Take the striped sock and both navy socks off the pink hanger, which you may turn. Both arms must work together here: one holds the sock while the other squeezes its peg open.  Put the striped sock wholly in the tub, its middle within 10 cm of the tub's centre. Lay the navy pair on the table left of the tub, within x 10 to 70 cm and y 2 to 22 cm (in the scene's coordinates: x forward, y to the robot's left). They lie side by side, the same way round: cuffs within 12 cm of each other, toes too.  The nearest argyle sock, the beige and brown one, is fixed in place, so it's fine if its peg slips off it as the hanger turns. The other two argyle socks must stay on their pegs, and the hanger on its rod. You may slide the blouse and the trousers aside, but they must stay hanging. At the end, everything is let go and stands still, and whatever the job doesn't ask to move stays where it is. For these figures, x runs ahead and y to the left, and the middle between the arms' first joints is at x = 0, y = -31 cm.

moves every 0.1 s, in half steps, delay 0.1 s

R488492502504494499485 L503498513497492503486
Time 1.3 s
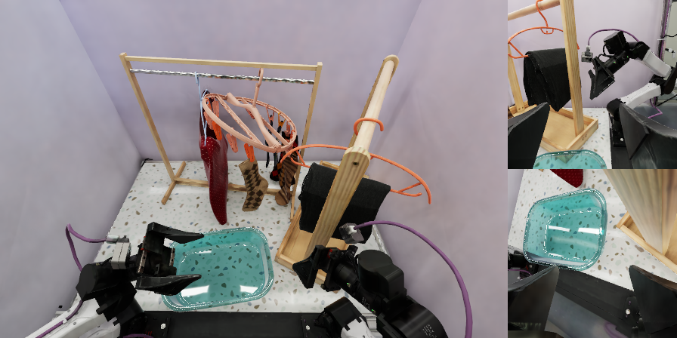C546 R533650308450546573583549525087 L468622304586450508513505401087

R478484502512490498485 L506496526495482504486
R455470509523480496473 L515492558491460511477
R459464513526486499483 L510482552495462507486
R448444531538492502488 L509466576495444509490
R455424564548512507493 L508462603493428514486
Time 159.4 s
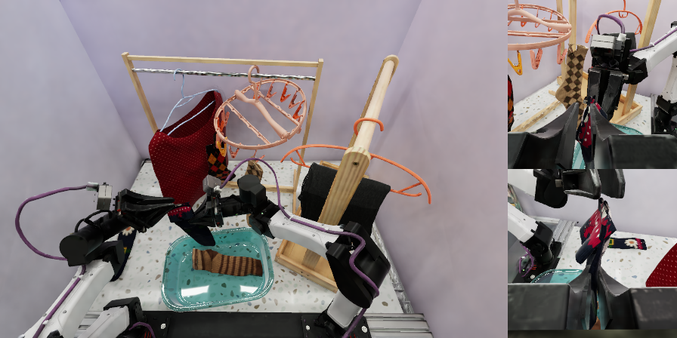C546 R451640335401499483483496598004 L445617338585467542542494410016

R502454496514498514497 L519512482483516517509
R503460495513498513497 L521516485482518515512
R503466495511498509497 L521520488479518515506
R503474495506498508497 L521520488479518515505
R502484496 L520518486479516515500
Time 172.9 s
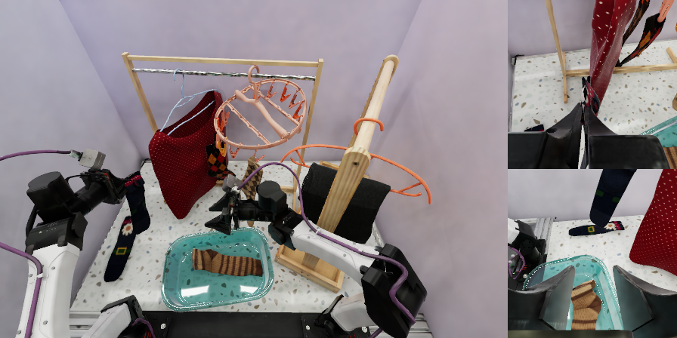C546 R466639338401504512512501599048 L402627365520522595598495481004

R573370506513562525500 L444574539449464511496
R574370504515564524500 L460586518443474503496
R578372503516564526500 L479598500437482493496
R588372505519566526500 L498612478429492484496
R595370504523568525500 L514620467425496476496
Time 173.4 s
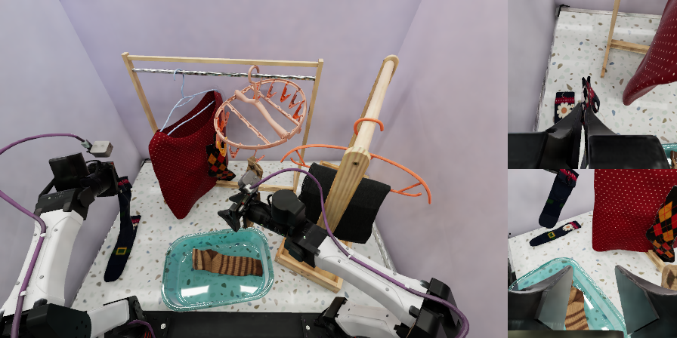C546 R478631342415505553553499585052 L386639371487552584599505513004

R596370503526568525500 L527626467426500468496
R598366502528566524500 L537632469428502461496
R584370500529552525500 L546636480434502456496
R570370499527540527500 L551638489440502454496
R546370493529520531500 L554634499446502451496
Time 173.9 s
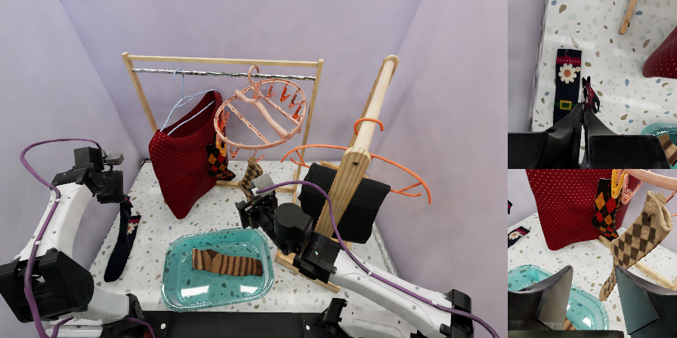C546 R493627346448505585584490553052 L381664369484585550598507521004

R527370485525506533500 L556626505450500450496
R512370480527494535500 L557614515459502451496
R502370475525488536500 L558604519465504451496
R498368473526486538500 L559594521470506452496
R497368471526484538500 L560586522473506452496
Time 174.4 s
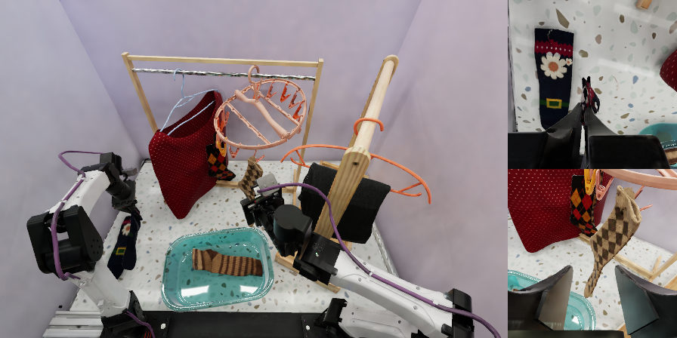C546 R497627348456505590589487544052 L381684372490596526597504523004

R495376473525484536500 L564566517480506454496
R493402480520486530500 L567550509484504453496
R487440490514488520500 L568528497490504456496
R481476495508490509500 L569512492494504458496
R483496501504494505500 L566506489495504460496
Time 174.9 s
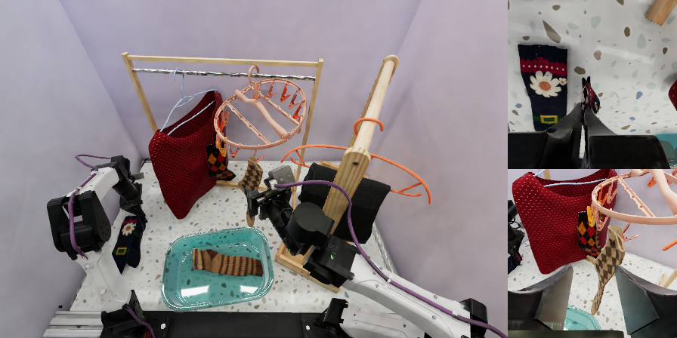C546 R498611345452489587588495547052 L380695377494598517597502523004

R488502502 L568506488495504460496
R493508504 L568504488495504460496
R497512503 L567506486495504460496
R500512503 L563506489495502463496
R501512502 L556504495499502467496
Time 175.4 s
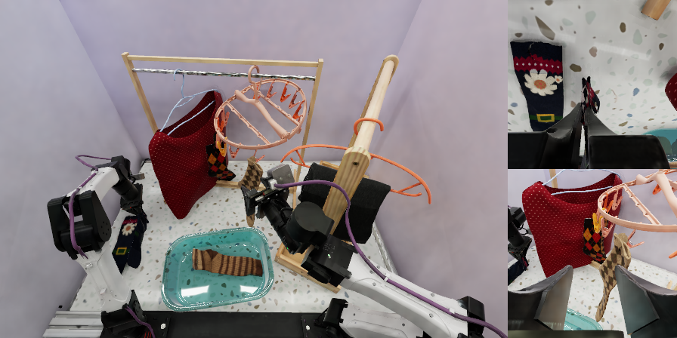C546 R497609345451486586587497549052 L382695376498599515597499522004

R501514502 L548502501501502470496
R501514502 L541498505504502476496
R501512502 L532496507505502481496
R501510502 L525496508506502485496
R501506502 L516498507505502491496
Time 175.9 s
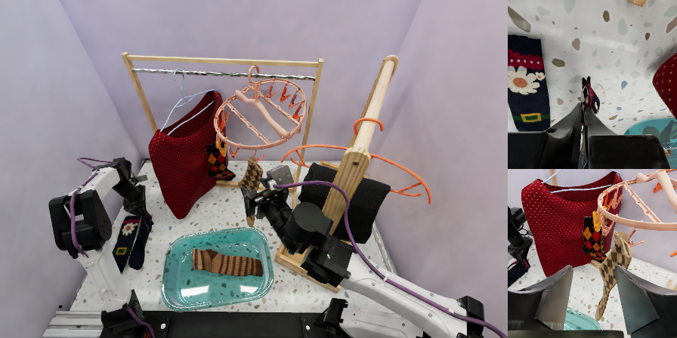C546 R496610345451487586587496549052 L387696375509599513597488522004

R501504502 L509498505503502495496
L503500503
hold
hold
hold
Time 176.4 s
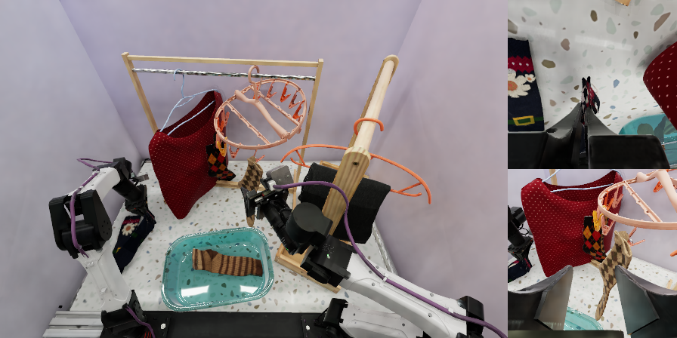C546 R496611345450487586587496549052 L389696375512598514596485522004

hold
hold
hold
hold
hold
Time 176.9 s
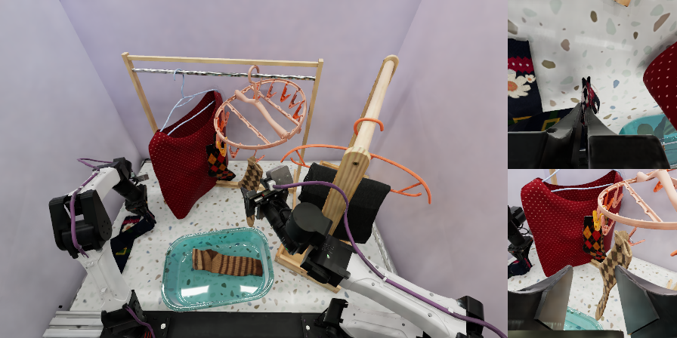C546 R496611345450487586587496549052 L389696375512598514596485522004

hold
hold
hold
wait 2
L496488495502500506496
L494476492506502510496
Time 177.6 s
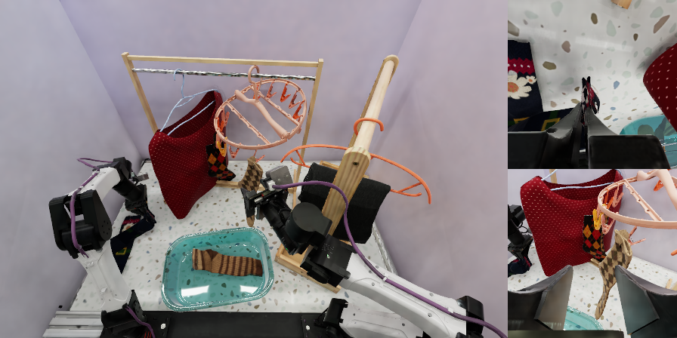C546 R496611345450488586587496549052 L389696376512598515596485522004

L487442485517502520496
L484408477527506529496
L479378478538508539496
L475366482546510545496
L476384484546514545496
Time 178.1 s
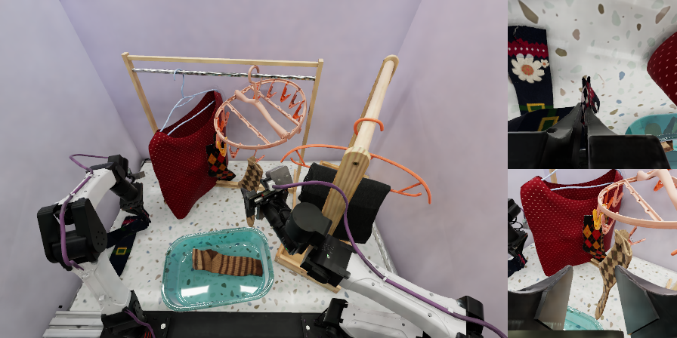C546 R496611345450488586587496550052 L387685372500597525598496519004

L476408484544514544496
L476422486542516543496
L475422492544516544496
L476418496546516542496
L477414501547516541496
